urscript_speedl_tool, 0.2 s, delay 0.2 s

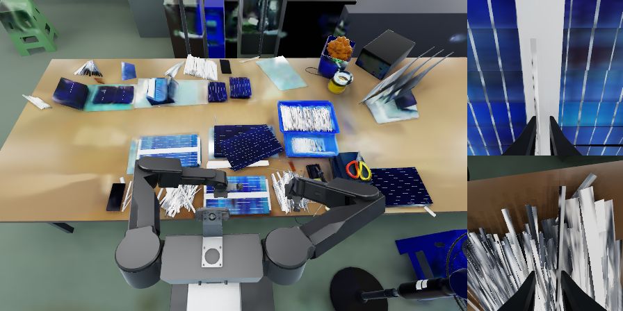R 309 1178 490, 0 100 1, -100 0 8, 23. L -48 1175 504, 0 100 0, 3 0 -100, 12. Camera 1197, 1 85 53, 100 -1 0

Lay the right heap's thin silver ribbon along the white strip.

speedl(in_tool([-0.001, -0.002, -0.001, 0.00, 0.00, 0.00]), a=5) # right
rq_move(196) # right
speedl(in_tool([-0.002, 0.013, -0.018, 0.00, 0.00, 0.00]), a=5) # left
rq_move(223) # left
